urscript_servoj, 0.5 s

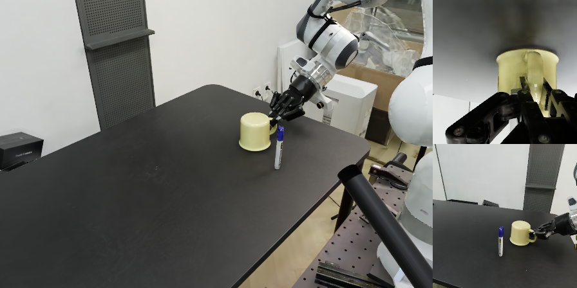R joints -47 42 1 -103 49 108 -147, 498 -259 61, 29 73 -62, -93 36 -1, 17. Camera -18 611 624, 54 -64 -54, -76 -65 0
servoj([-0.8146, 0.7340, 0.0251, -1.7961, 0.8633, 1.8914, -2.5723])
rq_move(205)

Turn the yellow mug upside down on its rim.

servoj([-0.8404, 0.7548, 0.0487, -1.7752, 0.8476, 1.8671, -2.5679])
rq_move(126)
